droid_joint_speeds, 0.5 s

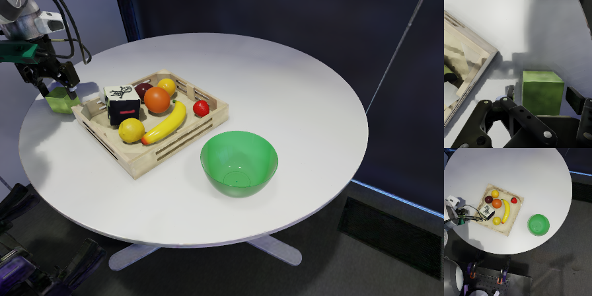R joints 9 37 17 -117 -22 151 18, 517 265 45, -1 -1 -100, -42 91 -1, 79. Camera 246 -438 444, 60 38 -70, 54 -84 1

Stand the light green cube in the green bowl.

[0.01, 0.00, -0.01, -0.01, -0.01, 0.01, 0.01, 0.56]
